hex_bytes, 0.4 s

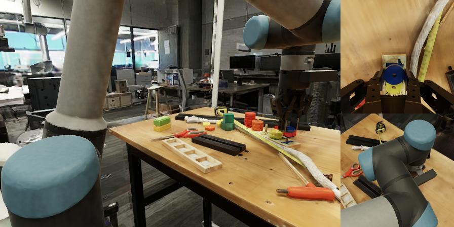R 339 177 569, 0 100 2, -95 0 -32, 33. Camera 244, -1 23 97, 100 3 0

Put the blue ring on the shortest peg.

80680686D800800800BF0
